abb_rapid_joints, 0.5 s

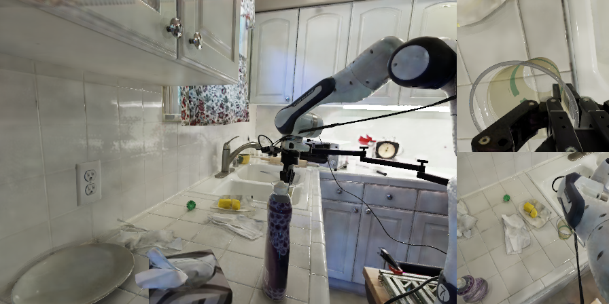R joints -15 11 -33 -117 19 119 140, 406 -379 272, 7 19 -98, -33 -92 -20, 7. Camera 449 572 575, 20 -97 -16, -98 -21 3
MoveAbsJ [-15.2,11.4,-33.2,-116.5,19.3,119.1,140.3], vmax, fine, tool0;
g_MoveTo 6.9;

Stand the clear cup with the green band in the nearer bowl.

MoveAbsJ [-15.1,8.7,-33.5,-113.5,16.6,114.1,142.7], vmax, fine, tool0;
